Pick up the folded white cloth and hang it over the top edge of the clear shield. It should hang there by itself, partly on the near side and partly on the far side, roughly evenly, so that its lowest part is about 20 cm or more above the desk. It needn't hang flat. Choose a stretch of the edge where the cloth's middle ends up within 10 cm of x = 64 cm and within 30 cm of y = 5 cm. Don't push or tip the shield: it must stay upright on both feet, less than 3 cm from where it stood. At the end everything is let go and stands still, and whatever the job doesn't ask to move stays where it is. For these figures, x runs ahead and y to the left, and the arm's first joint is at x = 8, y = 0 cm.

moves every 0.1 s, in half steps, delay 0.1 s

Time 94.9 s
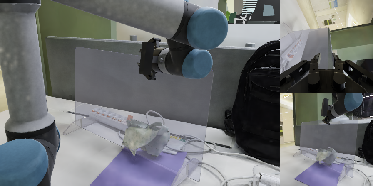C518 R502538464454510588511402517034

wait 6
R500500500499500502506
R498500499499500502506
R498500499500500500506
R498500499500500500506
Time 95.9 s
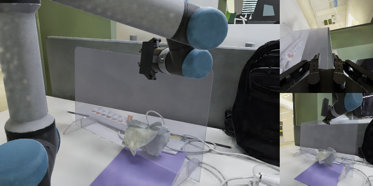C518 R502538465455510589512402517036

hold
hold
hold
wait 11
R505508494499500502513
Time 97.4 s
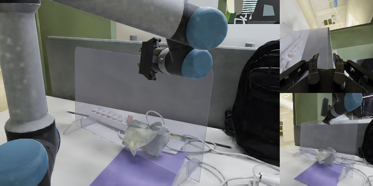C518 R502538464455510589512402517040

R512518486497500503513
R517526480495500506513
R520532477493500508513
R522536474493500508500
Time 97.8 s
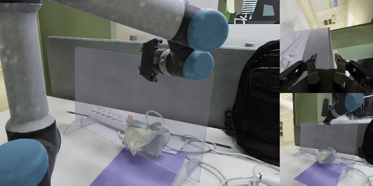C518 R503539463455510589512402518051

R522538474493500508500
R521534476495500506500
R521534476493502508500
R522536477493502508500
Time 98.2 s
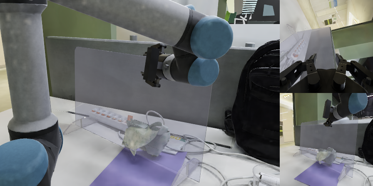C518 R505543460454511588515403520053

R522538477493502508500
R524538476493502508500
R522540474493500508500
R524540473493500508500
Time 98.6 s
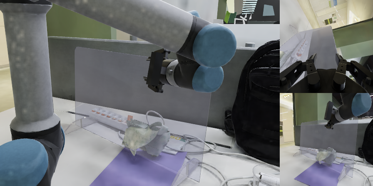C518 R508547457455512588518404523053

R521536476493500508500
R518538479495500506500
R517540480495502506500
R516544482495502506500
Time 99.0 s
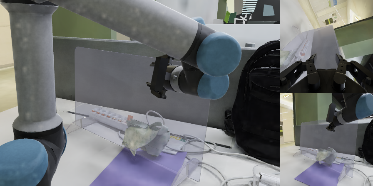C518 R510551454455514588520405525053

R516546482496502507500
R516548482496500507500
R516548482496500507500
R513542485496500505500
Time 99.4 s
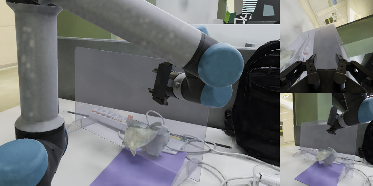C518 R512556452455514588523406527053

R510542488
R509544489
R507548492
R505550491
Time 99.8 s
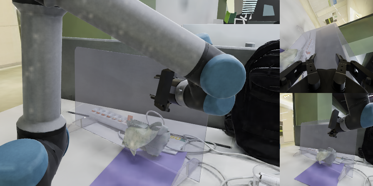C518 R513561450455515588524407528053

R504552493
R504554493
R504548495
R504548495
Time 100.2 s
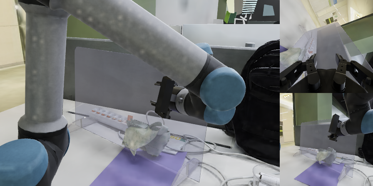C518 R514567450455515588524407528053

R503548497
R501550496
R501552496
R501552496
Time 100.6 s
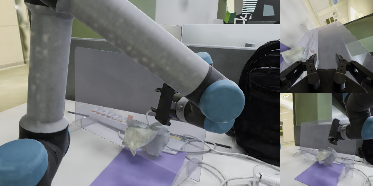C518 R514572449455515588524407528053

R501552496
R501546496
R503548497
R503548497
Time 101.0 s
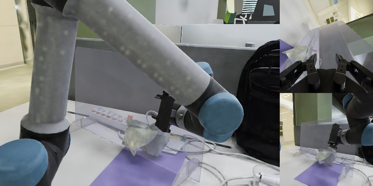C518 R514578449455515588524407528053

R503550497
R501552496
R501552496
R501554496
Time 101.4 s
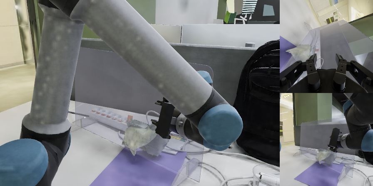C518 R515583448455515588524407528053

R500548497
R500548497
R501548498
R501550498
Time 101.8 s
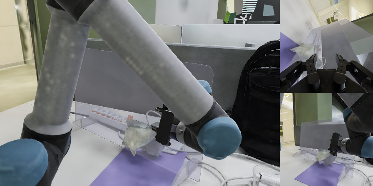C518 R515589448455515588524407528053

R501550498
R501548498
R501546498
R501542498
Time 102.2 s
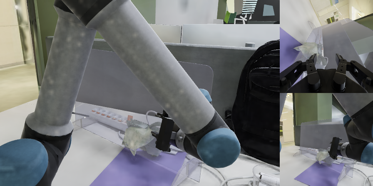C518 R515594448455515588524407528053

R500538500
R502536501
R500532503
R502530504
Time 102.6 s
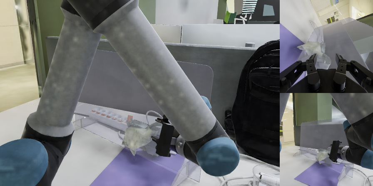C518 R515599448455515588524407528053

R502526504
R502524504
R499520504
R499520504
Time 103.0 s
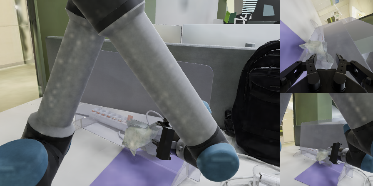C518 R515601448455515588524407528053

R499518504
R500518506
R500516506
R500514506
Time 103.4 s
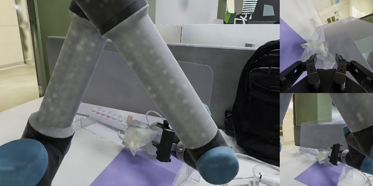C518 R515603448455515588524407528053

R500514506
R499512504
R499512504
R499512504
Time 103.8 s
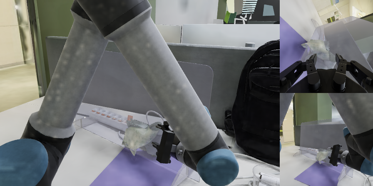C518 R516605448455515588524407528053

R499512504
R499512504
R500512506
R500512506
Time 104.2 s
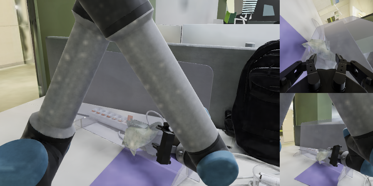C518 R516606448455515588524407528053

R500512506
R499512504
R500510503
R500508503
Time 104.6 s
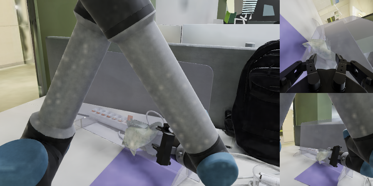C518 R516607449455515588524407528053

R500506503
R500504503
R500504503
R500504503
hold
